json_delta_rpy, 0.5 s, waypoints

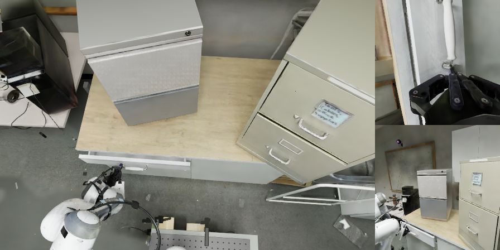R 476 345 -96, 82 -21 -53, -51 13 -85, 0. Camera 196 -58 1299, 36 3 -93, 6 -100 -1

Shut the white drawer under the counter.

{"arm": {"position": {"x": 60.4, "y": 2.1, "z": -15.1}, "rotation": {"roll": 0.4, "pitch": -0.2, "yaw": 1.7}}}
